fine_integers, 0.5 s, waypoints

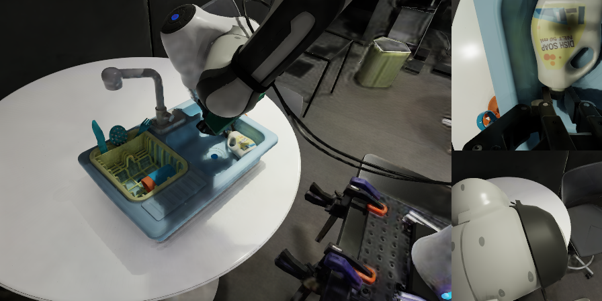R 554 -84 63, -17 -39 -91, 37 83 -42, 18. Camera 319 436 547, 29 -65 -70, -86 -49 10
55351,-8403,6256,-6154,-29200,6512,1760

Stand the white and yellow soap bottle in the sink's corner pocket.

56475,-2790,6527,-4665,-29672,6550,4
